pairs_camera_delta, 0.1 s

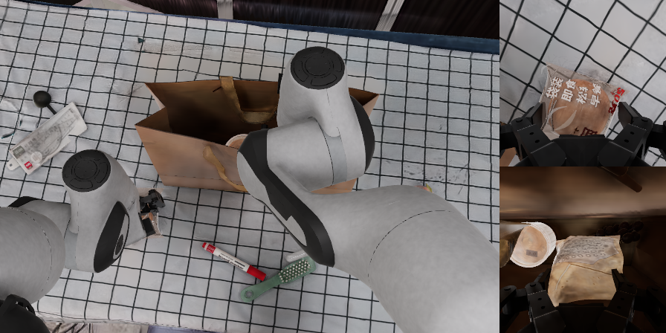R 87 -29 981, 0 30 95, 100 7 -2, 65. L -239 108 1071, -1 31 95, -92 37 -13, 85. Camera 1095, 0 -29 -96

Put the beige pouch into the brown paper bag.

R: position x=-5 y=-1 z=+16 rotation rx=+0.4 ry=-0.3 rz=-0.2 grip=-40 | L: position x=-1 y=-3 z=+15 rotation rx=+0.9 ry=+0.5 rz=+0.1
